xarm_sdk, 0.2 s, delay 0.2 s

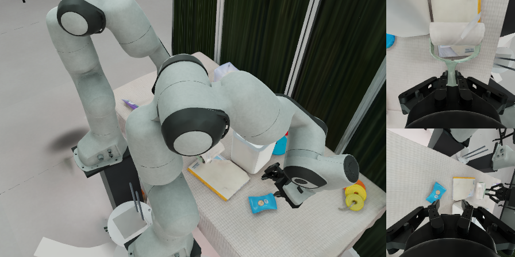R 347 -329 159, -11 53 -84, -16 82 54, 60. L 300 38 84, 5 0 -100, -99 -11 -5, 19. Camera -205 -661 1092, 38 55 -74, 83 -56 1
right.set_servo_cartesian([346.8, -329.2, 158.6, 147.1, -0.2, -168.7])
right.set_gripper_position(601)
left.set_servo_cartesian([299.6, 38.2, 84.3, -177.3, -0.5, -83.9])
left.set_gripper_position(192)

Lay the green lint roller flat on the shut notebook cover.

right.set_servo_cartesian([346.8, -329.1, 158.6, 147.1, -0.2, -168.7])
right.set_gripper_position(597)
left.set_servo_cartesian([295.9, -9.8, 82.0, -177.1, -0.6, -81.2])
left.set_gripper_position(3)
